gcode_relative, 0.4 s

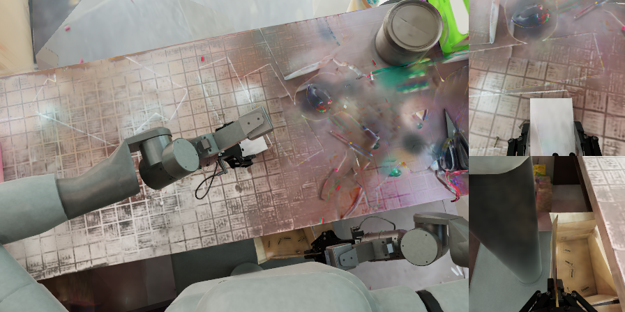R 80 -136 -53, 2 74 -67, 100 -3 0, 2. L 337 -34 30, 17 -55 -82, -97 -24 -4, 59. Camera 151 19 961, 17 -3 -98, -17 -99 0

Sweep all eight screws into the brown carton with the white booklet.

T1 G91 G1 X0.0 Y0.0 Z0.0 A0.0 B0.0 C0.0 S0.0
T2 G91 G1 X42.9 Y15.3 Z-1.4 A0.3 B-0.1 C3.3 S17.8
